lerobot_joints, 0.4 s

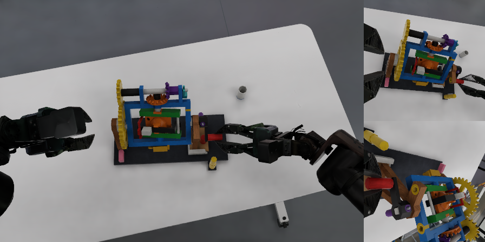R joints -16 -61 36 -92 -10 -19 36, 464 -190 112, 40 76 -51, 86 -12 50, 19. L joints -78 60 -61 -128 25 60 -58, 472 127 316, 29 -45 -85, -95 -3 -31, 29. Camera 149 -28 1099, 36 -7 -93, -18 -98 0
{"right_j1.pos": -16.0, "right_j2.pos": -60.7, "right_j3.pos": 36.2, "right_j4.pos": -92.2, "right_j5.pos": -10.1, "right_j6.pos": -18.7, "right_j7.pos": 35.7, "right_grip.pos": 20, "left_j1.pos": -77.7, "left_j2.pos": 59.6, "left_j3.pos": -61.5, "left_j4.pos": -128.3, "left_j5.pos": 24.6, "left_j6.pos": 59.6, "left_j7.pos": -57.6, "left_grip.pos": 30}

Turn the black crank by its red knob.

{"right_j1.pos": -14.4, "right_j2.pos": -63.2, "right_j3.pos": 35.5, "right_j4.pos": -95.8, "right_j5.pos": -11.5, "right_j6.pos": -17.3, "right_j7.pos": 34.4, "right_grip.pos": 5, "left_j1.pos": -77.7, "left_j2.pos": 59.6, "left_j3.pos": -61.5, "left_j4.pos": -128.3, "left_j5.pos": 24.6, "left_j6.pos": 59.6, "left_j7.pos": -57.6, "left_grip.pos": 31}
